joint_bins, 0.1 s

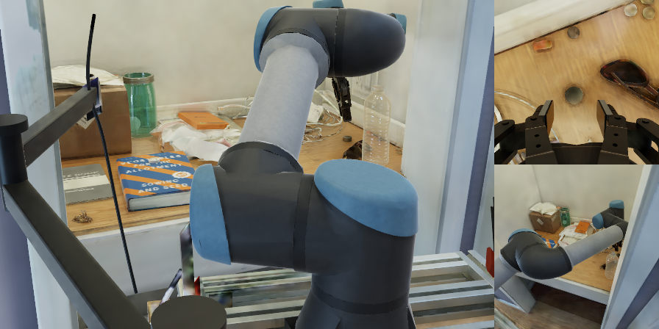R joints -210 -21 25 -98 -102 76, 823 -386 80, -5 -21 -98, -96 28 -1, 43. Camera -536 307 501, 89 -28 -36, -29 -96 0

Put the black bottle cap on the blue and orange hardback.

128 127 130 127 127 129 130
